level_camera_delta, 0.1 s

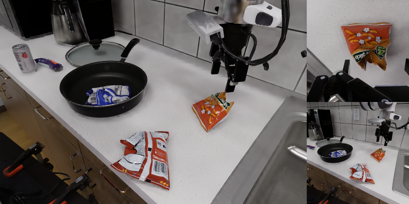R 186 307 496, -1 100 0, -19 0 98, 87. Camera 427, 0 60 80, 100 -1 0

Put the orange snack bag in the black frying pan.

R503528500500500499495
